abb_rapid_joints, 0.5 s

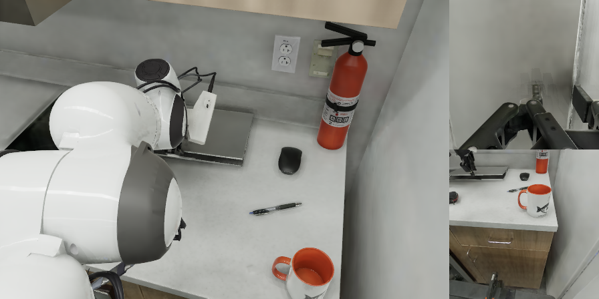R joints 13 32 1 -99 -5 152 -77, 738 181 57, 36 5 -93, -93 -9 -37, 37. Camera 68 -158 764, 68 21 -70, 30 -95 0
MoveAbsJ [13.0,31.9,1.3,-99.3,-5.2,152.5,-77.1], vmax, fine, tool0;
g_MoveTo 37.1;

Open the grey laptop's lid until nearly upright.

MoveAbsJ [19.8,32.0,-7.9,-115.6,-10.0,190.3,-70.8], vmax, fine, tool0;
g_MoveTo 44.9;
